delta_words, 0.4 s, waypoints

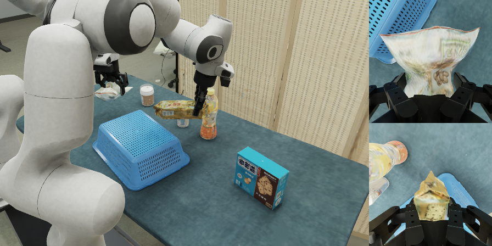R 41 552 923, -22 98 1, -4 0 -100, 40. L -313 600 1145, -1 100 -1, -97 -1 25, 79. Camera 754, 0 55 83, 100 0 0

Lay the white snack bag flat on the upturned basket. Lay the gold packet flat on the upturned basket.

R left 84 down 1 near 33 ccw 27 open 1 L right 53 up 12 near 125 cw 26 open 1
